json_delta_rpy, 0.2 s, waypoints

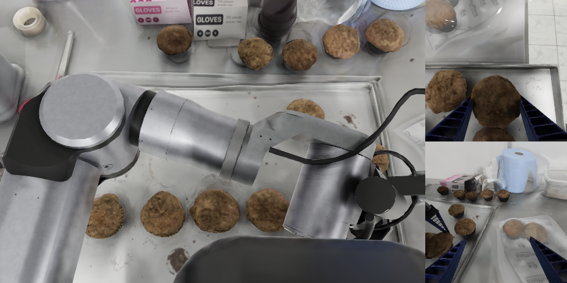R 237 -421 165, 89 35 -29, 36 -93 -4, 103. L 234 -247 76, 4 -58 -82, -100 -7 0, 68. Camera 136 27 698, 32 1 -95, 3 -100 0

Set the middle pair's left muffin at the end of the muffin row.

{"left": {"position": {"x": 0.2, "y": 0.0, "z": -8.2}, "rotation": {"roll": 0.0, "pitch": 0.1, "yaw": 0.1}, "grip": 0.64}}
